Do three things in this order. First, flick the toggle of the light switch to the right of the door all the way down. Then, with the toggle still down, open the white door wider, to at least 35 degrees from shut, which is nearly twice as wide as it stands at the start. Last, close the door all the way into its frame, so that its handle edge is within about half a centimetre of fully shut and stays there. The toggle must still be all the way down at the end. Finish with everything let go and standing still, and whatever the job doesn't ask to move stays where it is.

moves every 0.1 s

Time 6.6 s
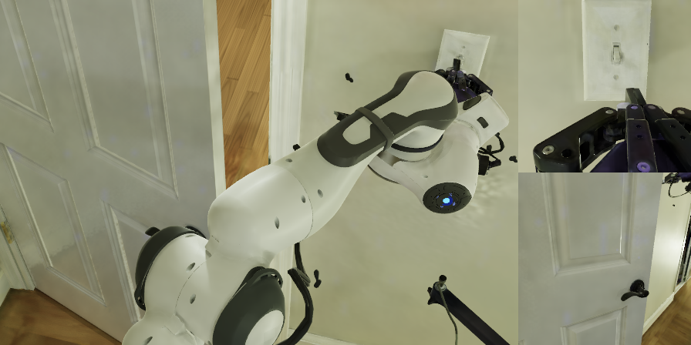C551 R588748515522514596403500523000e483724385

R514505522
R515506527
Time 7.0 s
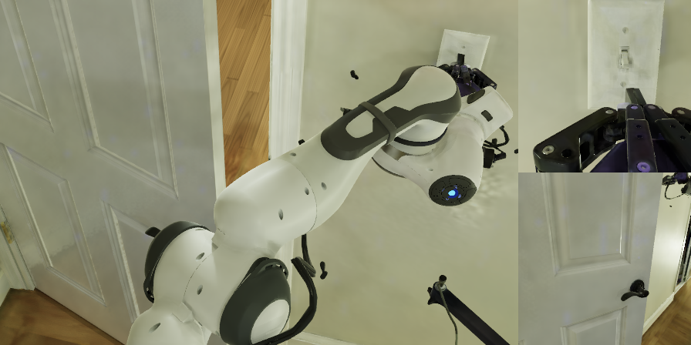C551 R592749521522514597403502522000e486728390

R509503525
R507500520
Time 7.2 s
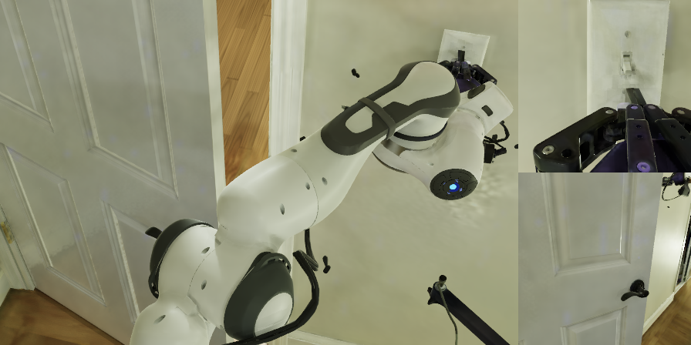C551 R592750524522514597402502522000e487730393

R506499516
R505499512
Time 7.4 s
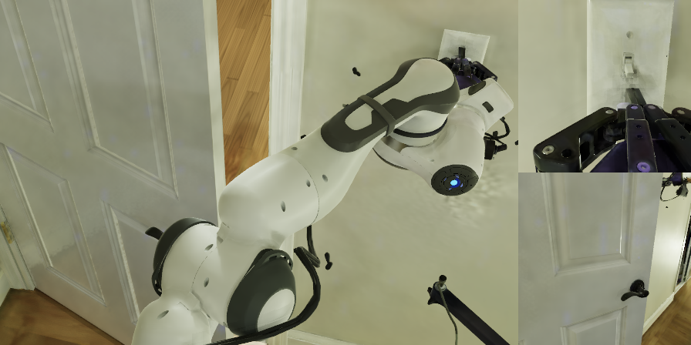C551 R593751526522514597402502522000e488732395

R504500509
R504501506
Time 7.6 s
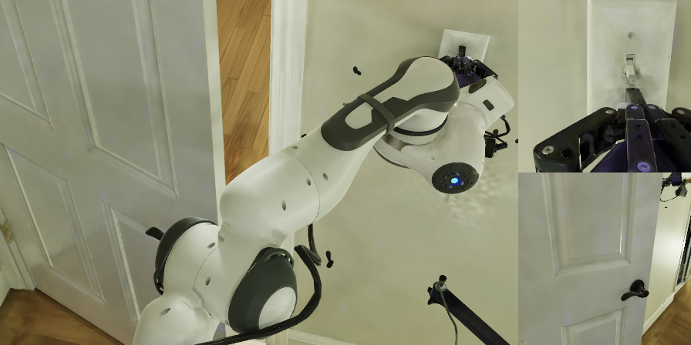C551 R593751527522514597402502522000e488733396

R503502504
R502504503
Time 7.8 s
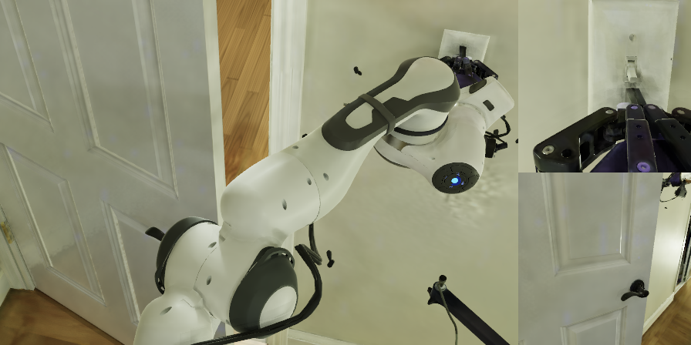C551 R594751528522514597402502522000e488733396

R501506502
R501508501
